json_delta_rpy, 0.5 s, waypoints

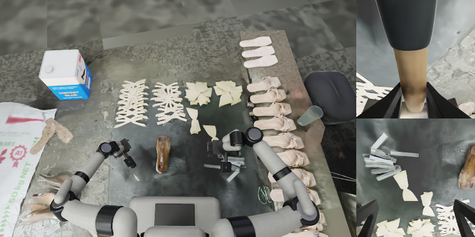R 365 -211 400, -2 2 -100, 2 100 2, 89. L 441 304 177, 14 10 -98, -61 80 0, 27. Camera 80 7 1387, 43 -2 -90, 0 -100 2

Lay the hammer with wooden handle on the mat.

{"right": {"position": {"x": -0.1, "y": -0.1, "z": 0.1}}, "left": {"position": {"x": -2.6, "y": 17.9, "z": -117.0}, "rotation": {"roll": -0.1, "pitch": 0.6, "yaw": -7.9}, "grip": 0.00}}
